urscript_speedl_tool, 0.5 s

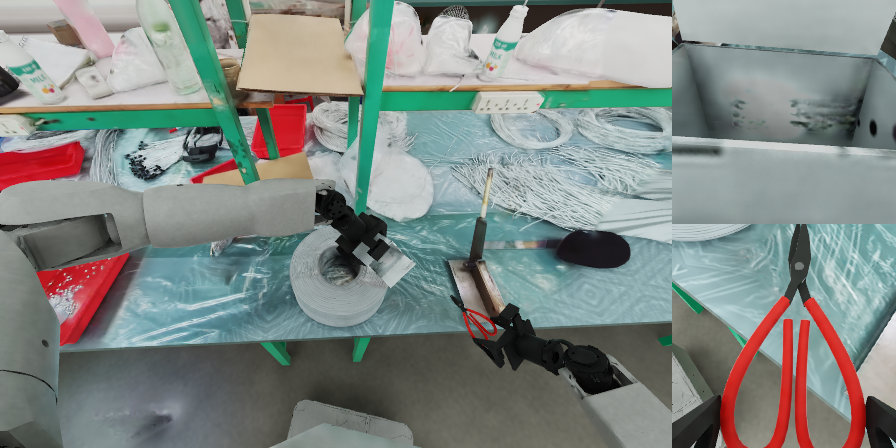R 391 731 183, -43 74 52, 77 0 63, 77. L 97 614 356, 55 83 -9, -68 38 -63, 83. Base. Head 12 54. Camera 886, 0 81 58, 100 0 0

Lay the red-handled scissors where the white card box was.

speedl(in_tool([-0.016, 0.073, -0.131, -0.14, 0.16, 0.10]), a=5) # right
rq_move(149) # right
speedl(in_tool([0.025, -0.032, 0.030, 0.31, 0.08, -0.32]), a=5) # left
rq_move(27) # left
set_base([0.000, 0.000, 0.000])
set_head([0.00, 0.00])
